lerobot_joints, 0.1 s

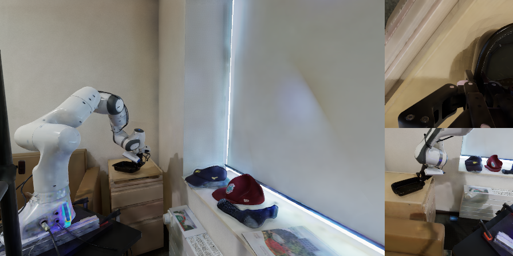R joints 11 52 8 -94 25 162 -11, 702 239 29, 22 29 -93, -4 96 29, 11. Camera -366 -812 543, 88 46 -13, 47 -88 1
{"j1.pos": 11.2, "j2.pos": 52.0, "j3.pos": 7.6, "j4.pos": -94.3, "j5.pos": 24.9, "j6.pos": 161.9, "j7.pos": -10.8, "grip.pos": 13}

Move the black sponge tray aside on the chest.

{"j1.pos": 17.7, "j2.pos": 43.2, "j3.pos": 4.4, "j4.pos": -109.6, "j5.pos": 31.1, "j6.pos": 171.3, "j7.pos": 1.9, "grip.pos": 0}
